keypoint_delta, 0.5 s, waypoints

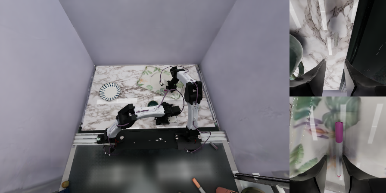R 253 938 598, -30 95 -5, -5 4 100, 29. L 98 889 274, 0 100 1, 6 1 -100, 37. Camera 959, 0 87 49, 100 0 0

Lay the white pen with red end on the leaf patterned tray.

R503463492499504510498495529 L500500500500500496500500505
